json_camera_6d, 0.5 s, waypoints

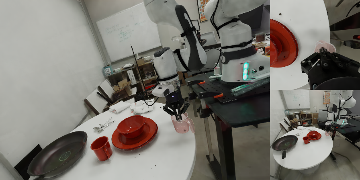R 218 143 644, 32 89 31, 93 -23 -30, 3. Camera 455, -31 -90 -30
{"arm": {"position": [0.218, 0.143, 0.644], "rotation": [0.192, -0.386, 0.902, 0.926, -0.232, -0.297], "gripper": 0.003}}

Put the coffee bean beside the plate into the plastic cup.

{"arm": {"position": [0.218, 0.151, 0.643], "rotation": [0.204, -0.372, 0.906, 0.929, -0.218, -0.299], "gripper": 0.018}}
